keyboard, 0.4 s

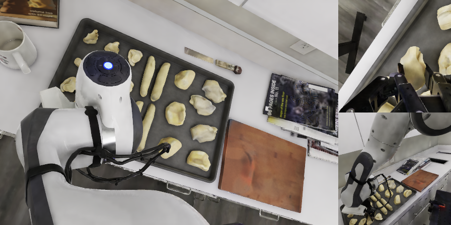R -15 661 95, -7 99 -12, -33 9 94, 31. Camera 724, 31 93 21, 95 -32 0

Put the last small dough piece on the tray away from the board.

> a2 f15 s1 x31
